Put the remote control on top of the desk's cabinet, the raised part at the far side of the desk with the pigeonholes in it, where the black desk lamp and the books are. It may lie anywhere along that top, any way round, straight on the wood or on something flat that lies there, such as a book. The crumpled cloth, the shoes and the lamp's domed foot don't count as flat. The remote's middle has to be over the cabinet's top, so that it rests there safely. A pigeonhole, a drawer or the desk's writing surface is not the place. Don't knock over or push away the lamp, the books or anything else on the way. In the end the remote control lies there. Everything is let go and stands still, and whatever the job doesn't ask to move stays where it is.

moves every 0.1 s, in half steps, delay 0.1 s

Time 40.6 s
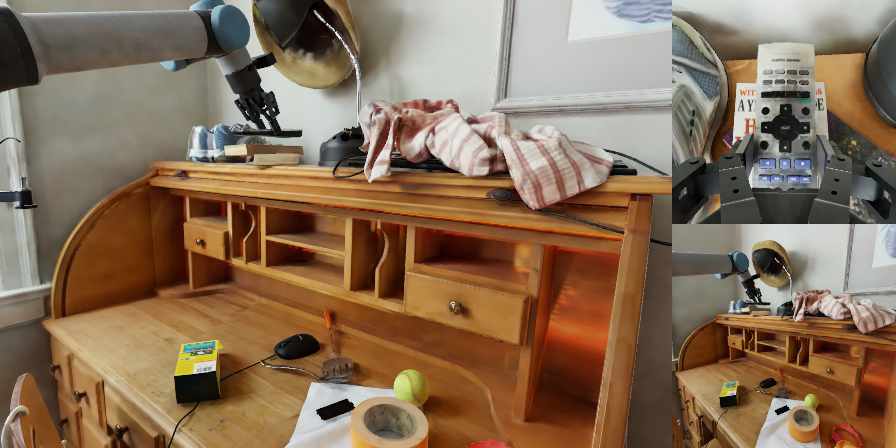C510 R456484501537584540573500432047

R499504502
R499504502
R499504502
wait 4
R501506498
R499508497
R499508497
R499502497
R500500496
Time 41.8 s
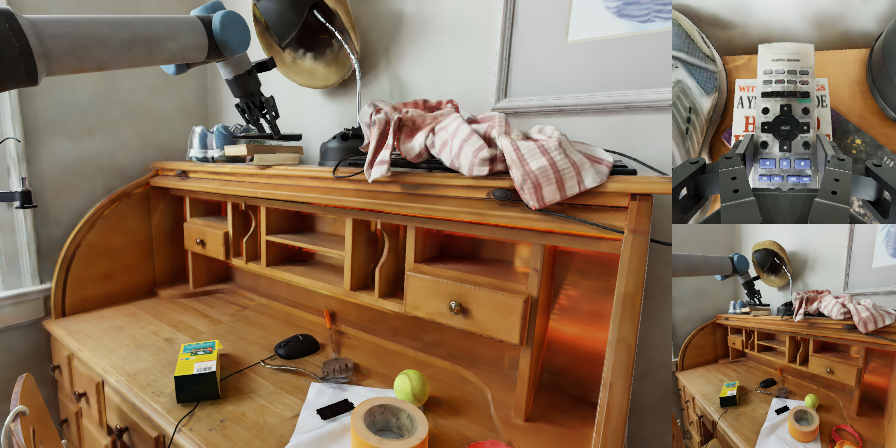C510 R456486501537584539573500432047

R499498494
R499496494
R499496494
R500494496
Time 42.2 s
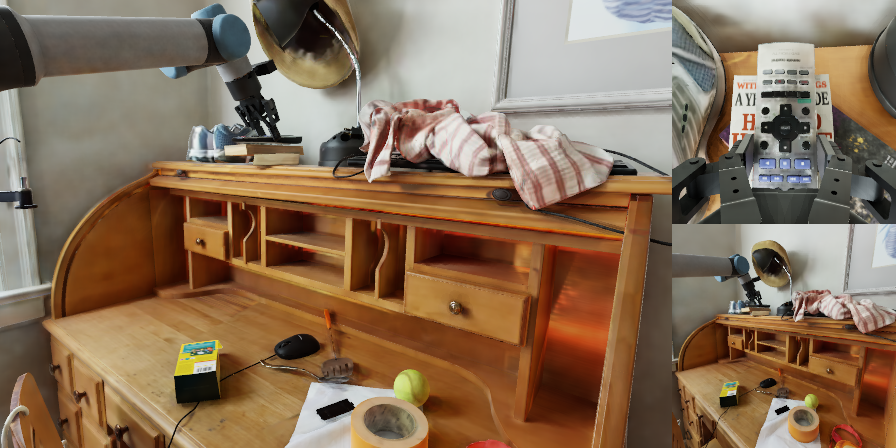C510 R456488501537585539573500432047

R499494494
R500494496
R500496496
R500494496
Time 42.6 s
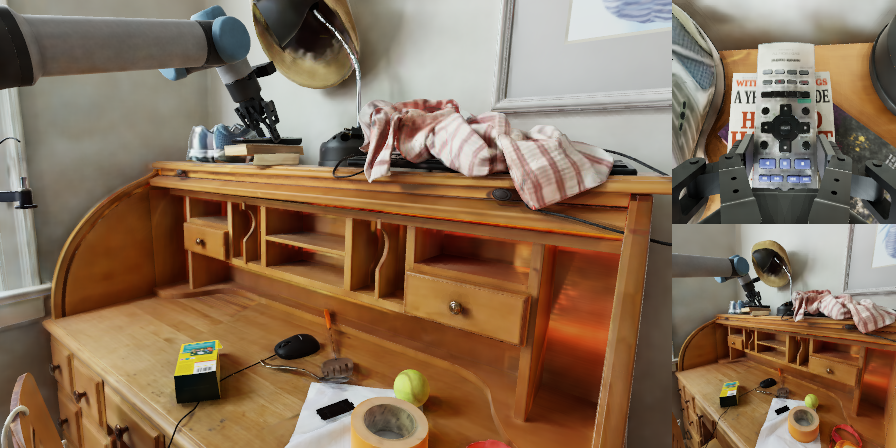C510 R456489501537584539573500432047

R502496494
R500496493
R502496494
R500494496
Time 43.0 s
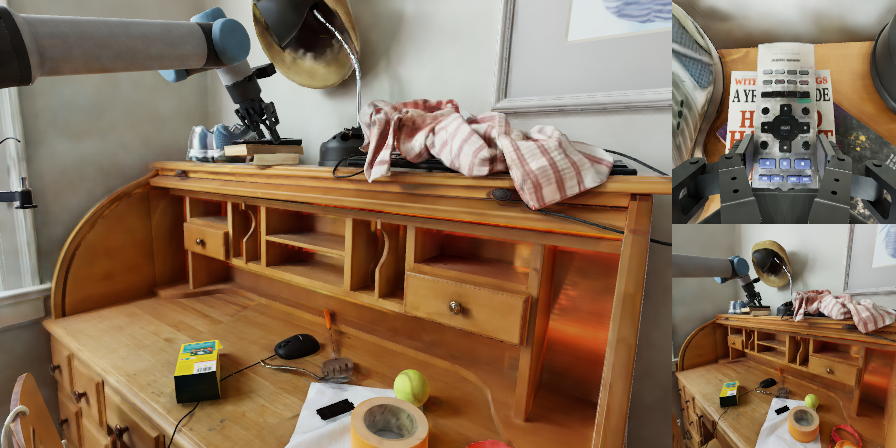C510 R456489501537584539573500432047

R500494496
R500494496
R500494496
R500494496
R499496497
R499496497
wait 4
R500500500502500501528
